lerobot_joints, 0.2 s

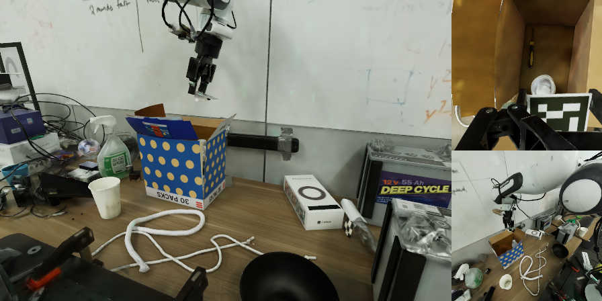R joints 17 36 -11 -78 22 106 85, 672 178 355, -16 26 -95, 98 11 -14, 66. Camera -5 -249 451, 84 41 -35, 43 -90 -2
{"j1.pos": 17.1, "j2.pos": 36.0, "j3.pos": -10.5, "j4.pos": -78.5, "j5.pos": 22.1, "j6.pos": 106.0, "j7.pos": 84.9, "grip.pos": 78}

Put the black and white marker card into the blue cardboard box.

{"j1.pos": 20.1, "j2.pos": 35.6, "j3.pos": -11.0, "j4.pos": -78.2, "j5.pos": 19.9, "j6.pos": 103.7, "j7.pos": 90.2, "grip.pos": 31}
